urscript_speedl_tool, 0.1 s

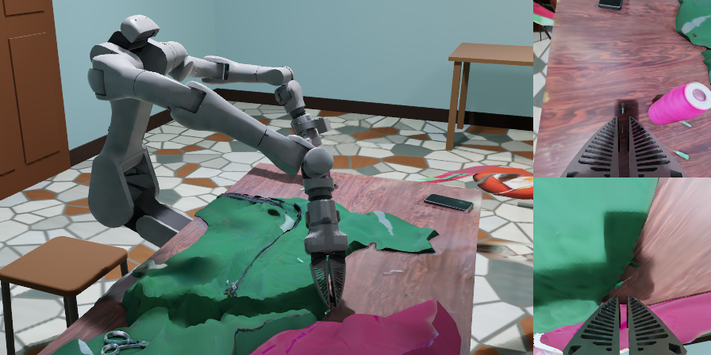R 151 774 1280, 8 79 -61, 99 0 14, 11. L 215 784 2147, 40 85 -33, -51 -10 -85, 14. Camera 808, 0 34 94, 100 0 0

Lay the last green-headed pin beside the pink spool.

speedl(in_tool([0.000, 0.000, 0.000, 0.00, 0.00, 0.00]), a=5) # right
rq_move(232) # right
speedl(in_tool([0.000, 0.000, 0.000, 0.00, 0.00, 0.00]), a=5) # left
rq_move(221) # left
